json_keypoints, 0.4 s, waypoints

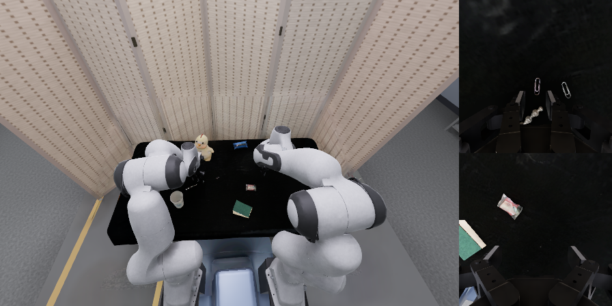R 479 -213 210, 0 0 -100, 53 -85 0, 85. L 533 240 40, 0 0 -100, -22 -98 0, 28. Camera -120 33 1109, 63 -1 -78, -1 -100 1
{"right": {"points": [479.5, -212.5, 329.6, 451.3, -168.2, 209.6, 507.4, -256.8, 209.6]}, "left": {"points": [533.1, 240.5, 160.3, 527.8, 216.8, 40.3, 538.2, 263.8, 40.2]}}

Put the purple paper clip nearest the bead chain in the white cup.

{"right": {"points": [479.3, -212.6, 329.6, 451.2, -168.2, 209.6, 507.2, -256.8, 209.5]}, "left": {"points": [537.5, 238.1, 155.6, 531.0, 214.8, 35.7, 542.7, 261.5, 35.6]}}
